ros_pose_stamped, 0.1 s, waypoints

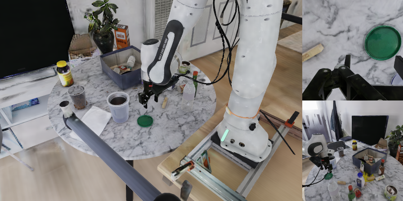R 395 112 104, -1 0 -100, 4 100 0, 71. Camera -185 681 827, 54 -53 -65, -70 -71 0
pose: {position: {x: 0.3954, y: 0.1120, z: 0.1044}, orientation: {x: -0.021, y: -1.000, z: 0.001, w: 0.003}}
gripper: {position: 0.0706}

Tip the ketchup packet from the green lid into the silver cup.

finished: true
